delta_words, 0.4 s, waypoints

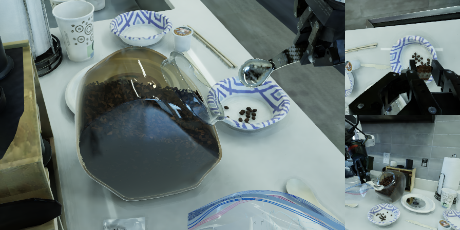R 198 314 523, 1 86 50, 23 49 -84, 29. Camera 503, 0 65 76, 100 0 0

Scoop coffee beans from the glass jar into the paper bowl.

R left 15 up 15 near 30 tipnear 20 cw 6 tipleft 9 close 29
